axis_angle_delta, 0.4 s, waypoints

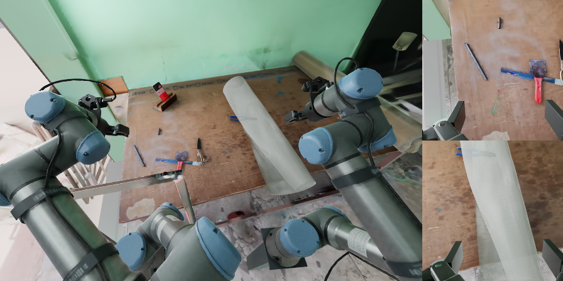R 377 -371 423, 50 -1 -87, -1 -100 0, 88. L 377 369 411, 48 -1 -88, 2 -100 2, 88. Camera -110 4 923, 64 -2 -77, -7 -100 -3

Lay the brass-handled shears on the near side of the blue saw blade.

right position: 5.6 4.4 -2.3; rotation: 0.40 0.66 0.64 1.6
